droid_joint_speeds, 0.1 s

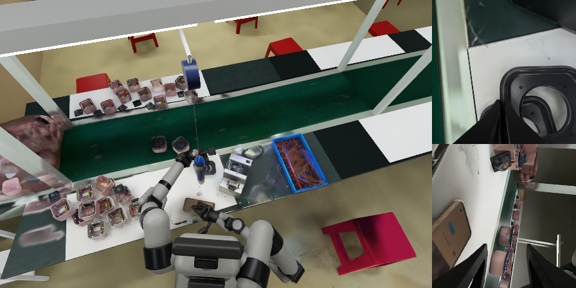R joints 16 47 -45 -125 -93 -18 5, 254 99 92, 33 93 -18, 0 19 98, 39. L joints -24 19 -29 -80 -20 25 -61, 553 65 48, 18 -51 -84, -97 -22 -7, 5. Camera -82 -20 1304, 51 3 -86, 8 -100 2

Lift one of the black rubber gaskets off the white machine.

[0.00, 0.00, 0.00, 0.00, 0.00, 0.00, 0.00, 0.56, 0.01, 0.03, -0.01, -0.04, 0.02, 0.03, 0.00, 1.00]
